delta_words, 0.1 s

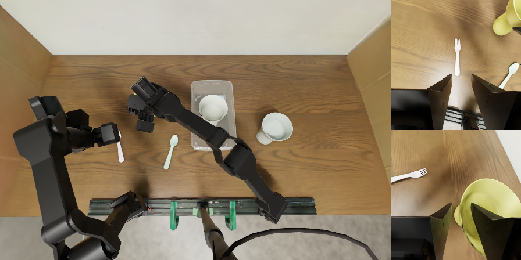R -209 661 318, -55 77 32, 20 -25 95, 30. L -327 578 159, -6 97 24, 97 -1 25, 30. Camera 788, 0 95 32, 100 0 0

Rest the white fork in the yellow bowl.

R right 6 up 6 near 3 tipaway 0 L left 1 down 10 away 2 tipaway 0 open 1
